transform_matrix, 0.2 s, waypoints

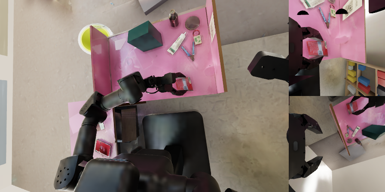R 413 -497 331, 60 -7 -80, 72 -39 58, 100. L 356 -199 54, -1 -63 -77, -100 1 0, 70. Camera 273 -237 853, 5 34 -94, -11 -93 -35
right matrix: 0.354 0.718 0.599 0.413 0.918 -0.391 -0.073 -0.497 0.181 0.576 -0.797 0.331; gripper: 0.100
left matrix: -0.012 -1.000 -0.009 0.356 -0.773 0.015 -0.635 -0.199 0.635 -0.001 -0.773 0.054; gripper: 0.070

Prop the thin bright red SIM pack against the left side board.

right matrix: 0.354 0.718 0.599 0.412 0.917 -0.391 -0.074 -0.497 0.181 0.576 -0.797 0.331
left matrix: -0.014 -1.000 -0.011 0.355 -0.766 0.018 -0.642 -0.201 0.643 -0.001 -0.766 0.058; gripper: 0.061
